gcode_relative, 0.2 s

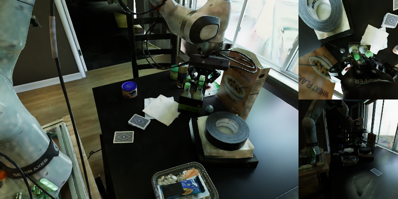R 660 24 167, -2 0 -100, -65 76 1, 26. Camera 158 -398 628, 37 66 -65, 86 -51 -3

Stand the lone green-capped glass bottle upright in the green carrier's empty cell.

G91 G1 X-0.3 Y0.0 Z-6.0 A0.0 B0.0 C0.0 S0.0
